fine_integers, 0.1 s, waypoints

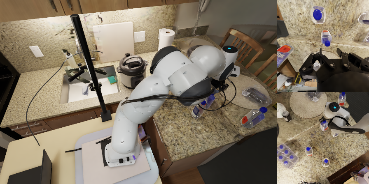R 676 149 111, 26 2 -97, -9 100 0, 66. Camera -39 -301 827, 20 62 -76, 95 -31 0
67558,14902,11077,-1248,28771,199,6609

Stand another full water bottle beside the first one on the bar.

67196,14878,10746,-1211,28821,240,6573
